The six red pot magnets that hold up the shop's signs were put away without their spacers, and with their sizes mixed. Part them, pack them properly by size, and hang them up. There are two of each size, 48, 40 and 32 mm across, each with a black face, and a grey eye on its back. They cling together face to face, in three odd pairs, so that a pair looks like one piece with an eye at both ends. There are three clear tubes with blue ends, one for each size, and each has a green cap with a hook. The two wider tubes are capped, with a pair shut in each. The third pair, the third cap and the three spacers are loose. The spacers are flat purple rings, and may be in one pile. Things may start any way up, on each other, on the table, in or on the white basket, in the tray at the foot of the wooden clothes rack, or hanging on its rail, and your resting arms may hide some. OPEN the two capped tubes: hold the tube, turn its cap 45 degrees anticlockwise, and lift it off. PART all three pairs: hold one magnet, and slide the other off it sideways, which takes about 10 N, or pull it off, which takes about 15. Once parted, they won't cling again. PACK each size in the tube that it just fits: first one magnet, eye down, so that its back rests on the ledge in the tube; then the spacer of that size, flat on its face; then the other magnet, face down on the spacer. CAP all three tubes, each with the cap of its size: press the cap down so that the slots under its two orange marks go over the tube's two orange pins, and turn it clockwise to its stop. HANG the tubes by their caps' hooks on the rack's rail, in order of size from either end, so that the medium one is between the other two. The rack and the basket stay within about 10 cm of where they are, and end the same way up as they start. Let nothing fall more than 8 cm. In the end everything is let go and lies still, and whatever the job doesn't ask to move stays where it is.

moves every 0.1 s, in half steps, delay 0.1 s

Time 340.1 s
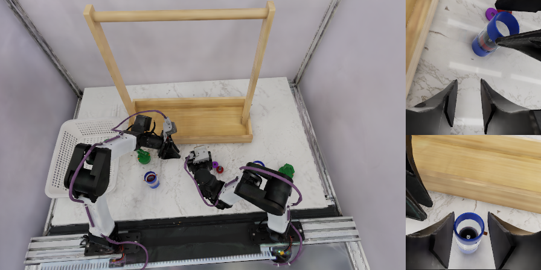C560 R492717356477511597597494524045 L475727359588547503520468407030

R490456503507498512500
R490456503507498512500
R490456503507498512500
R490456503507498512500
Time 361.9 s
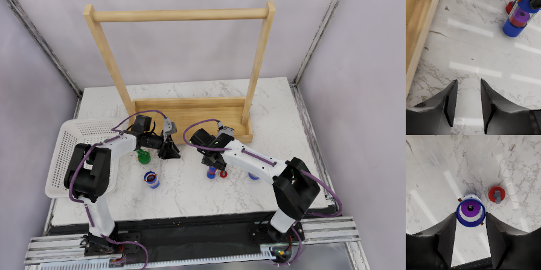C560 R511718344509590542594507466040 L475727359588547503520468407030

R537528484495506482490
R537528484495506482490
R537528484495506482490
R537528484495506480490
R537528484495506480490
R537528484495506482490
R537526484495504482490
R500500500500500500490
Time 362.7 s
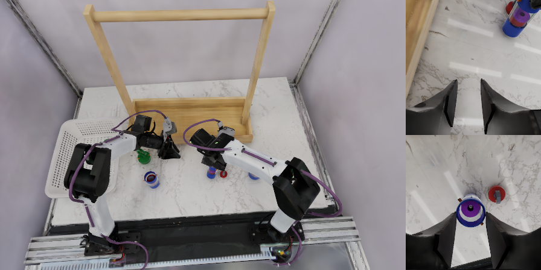C560 R511718344509590542593507465040 L475727359588547503520468407030

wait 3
R500500498502500498490
R500498498504502494490
R496496498511502491490
R494492496515502487490
R486488499523500481490
R482486503527498480490
R473486510529494478490
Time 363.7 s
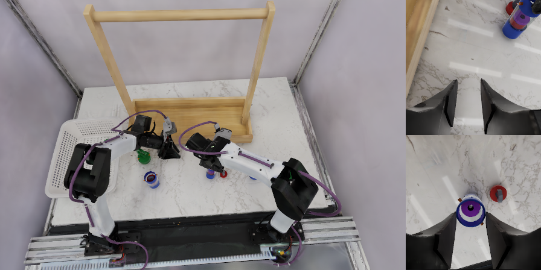C560 R508718342513587548595503468040 L475727359588547503520468407030

R467484518531492478490
R462484526529490482490
R460486532529490484490
R464486540523488487490
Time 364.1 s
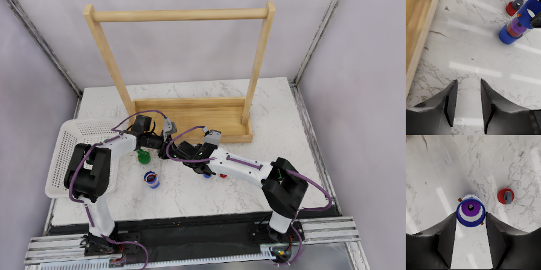C560 R502718343516580558597498475040 L475727359588547503520468407030

R463486546521488491490
R467488548514486493490
R469488548512486495490
R475490545510488495490
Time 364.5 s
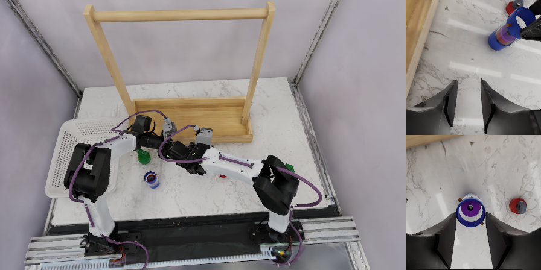C560 R497718347514577562598497482040 L475727359588547503520468407030

R478492539508490496490
R488496531506494496490
R494498526506498496490
R499500520
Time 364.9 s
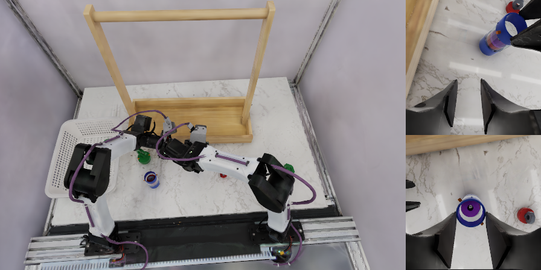C560 R493718351511576565599497486040 L475727359588547503520468407030

R503502516
R503502514
R503502514
R505502512
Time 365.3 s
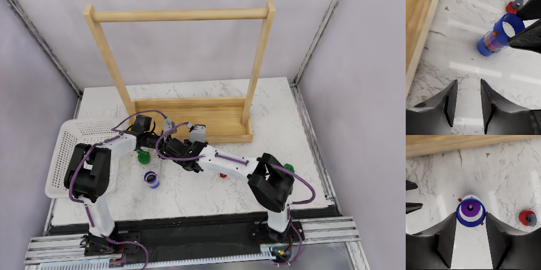C560 R493718351510575565599498487040 L475727359588547503520468407030

R505502512
R505502512
R505502510
R505502510
R508502506
R508502504
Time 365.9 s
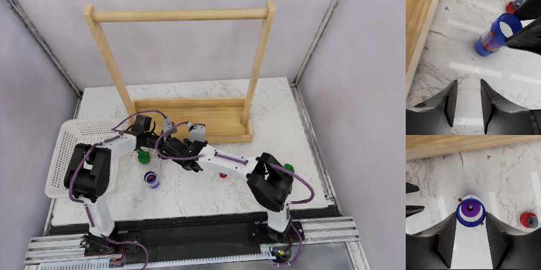C560 R493718352511575566599498486040 L475727359588547503520468407030

R508502500
R508502498
R508502498
R508502498
R508502498
R508502498
R508502498
R506502498
R506502496
R506502496
R506502496
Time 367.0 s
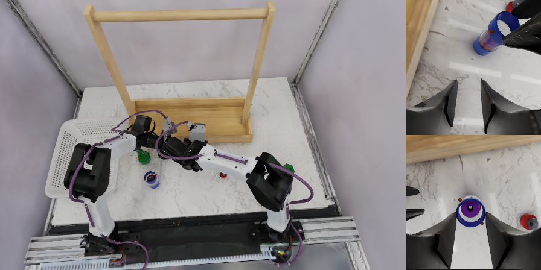C560 R493718353511574566599498486040 L475727359588547503520468407030

R504502496498500498519
R504502496498500498519
R502500496498500500516
R494494496
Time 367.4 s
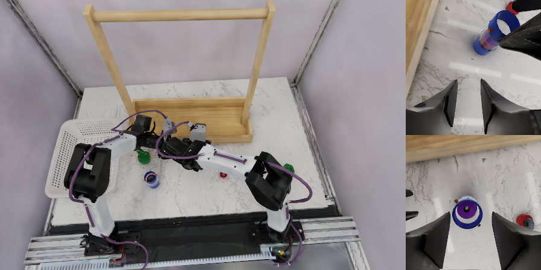C560 R495720353515574565599494485057 L475727359588547503520468407030

R488490497502498506500
R488490497502498506500
R488490497502498506500
R490490499502498506500
R492490500502498506500
R494486494500500504500
R497480486
R504470474494504504500
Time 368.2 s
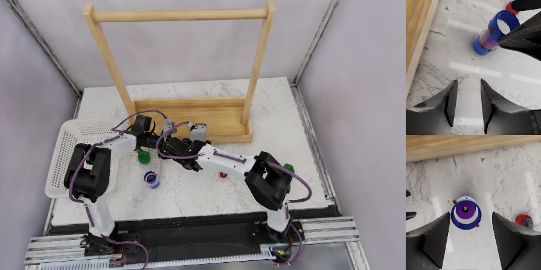C560 R495720353515574565599494485057 L475727359588547503520468407030

R506458462488506505500
R521454451477516511500
R529450444469526516500
R545466447463534522483
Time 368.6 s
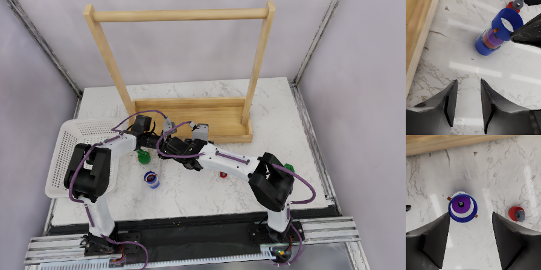C560 R498716348516579560598494481057 L475727359588547503520468407030

R559484453461538524482
R566510468467534520487
R568532474473526514500
R560548471480514507500
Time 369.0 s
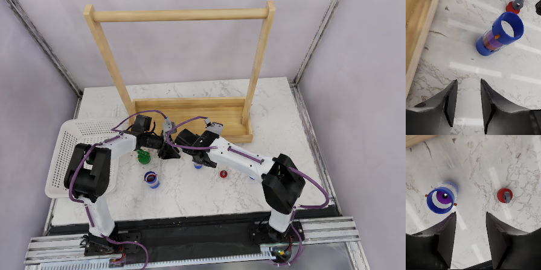C560 R508714345518587546594499466040 L475727359588547503520468407030

R543550477488506505500
R525536485494504506500
R517524491496502506500
R504510496498502506500
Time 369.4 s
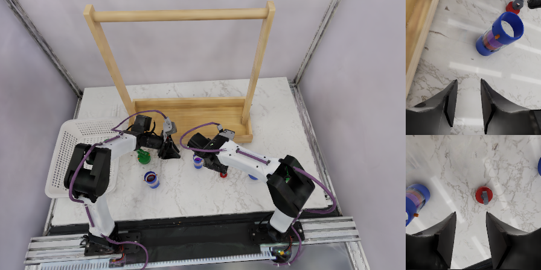C560 R515721341521589541593496462040 L475727359588547503520468407030

R500504498498500506500
R498502498
R498500496
R498500494
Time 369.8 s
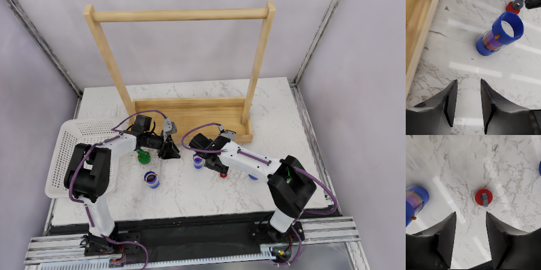C560 R515722342520589541593497462040 L475727359588547503520468407030

R500502494
R500502494
R500502496
hold
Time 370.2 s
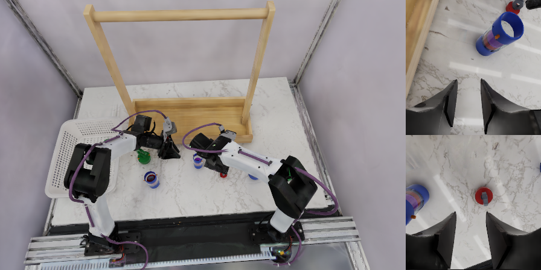C560 R515722341518590540593498462040 L475727359588547503520468407030

hold
hold
hold
R502504500500494500492
R504510500502488502492
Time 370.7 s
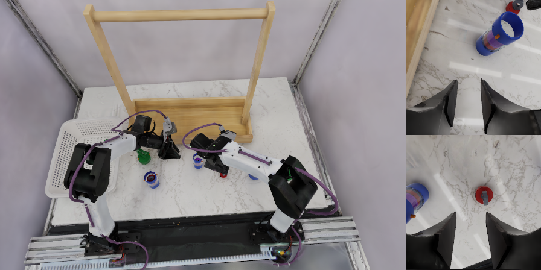C560 R515722341518590540593498463039 L475727359588547503520468407030

R512522497500482502493
R518530497500478504500
R518536501502480504495
R516540507502484504495
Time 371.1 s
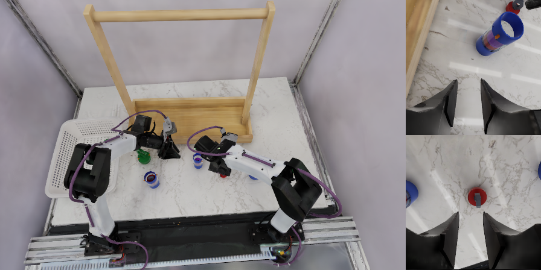C560 R519727339515591539595497470031 L475727359588547503520468407030

R505536514502490504500
R499532520502494504500
R495524518
R495524512
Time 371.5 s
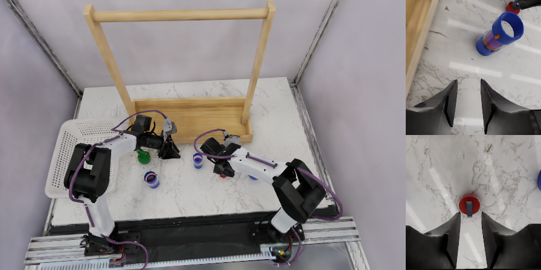C560 R521730341512591540596499473028 L475727359588547503520468407030

R498522504
R498518502
R498516502
R498516502
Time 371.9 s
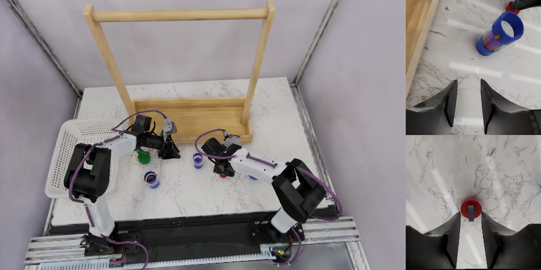C560 R521731341511591541597500474028 L475727359588547503520468407030

R498514502
R500516502
R500514500
R500510500
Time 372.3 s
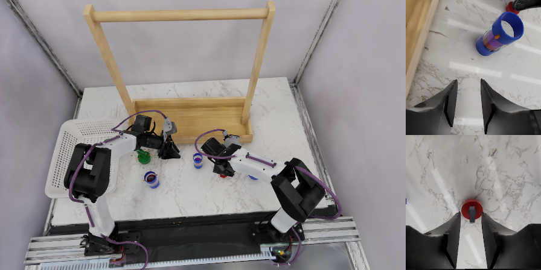C560 R521732341511591541597500474028 L475727359588547503520468407030

R500506500
hold
hold
R500500498498500498472
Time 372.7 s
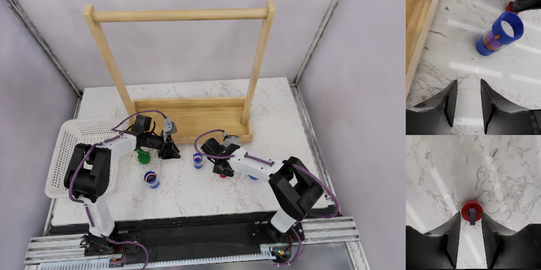C560 R521733341511591540597499474028 L475727359588547503520468407030

R500500498498500498472
R500500498498500498482
R500498498500500498493
R500498498500500498493
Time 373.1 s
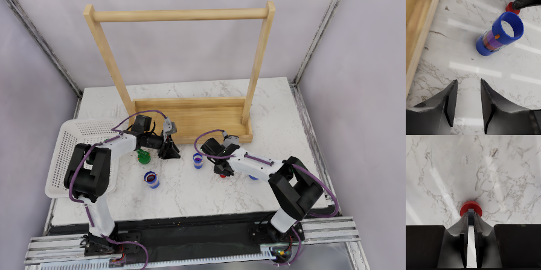C560 R521733341512591540597499474007 L475727359588547503520468407030

R500498498500500498493
hold
hold
hold
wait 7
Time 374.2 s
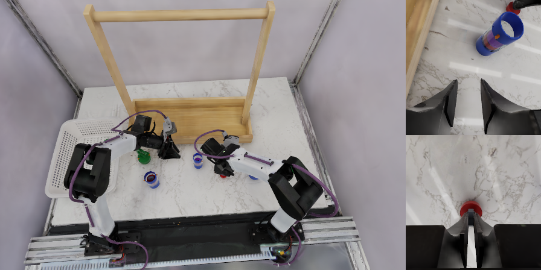C560 R521733341512591540597498474007 L475727359588547503520468407030

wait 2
R500498504
R500500504
hold
R500494500500500500494
R500488494498500498494
R498468494494498498494
R490446497492498498493
